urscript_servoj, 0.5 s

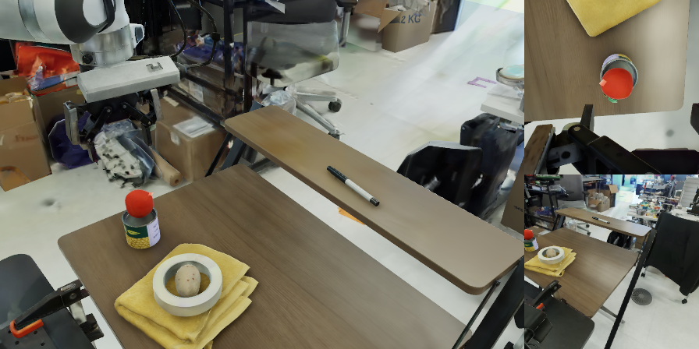R joints 6 23 23 -120 -14 141 -47, 507 283 206, 0 0 -100, -100 9 0, 89. Camera 252 -408 638, 52 64 -56, 78 -63 0
servoj([0.1121, 0.3998, 0.3980, -2.1024, -0.2432, 2.4659, -0.8135])
rq_move(0)

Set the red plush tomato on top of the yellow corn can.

servoj([0.1145, 0.4090, 0.3947, -2.0963, -0.2452, 2.4717, -0.8111])
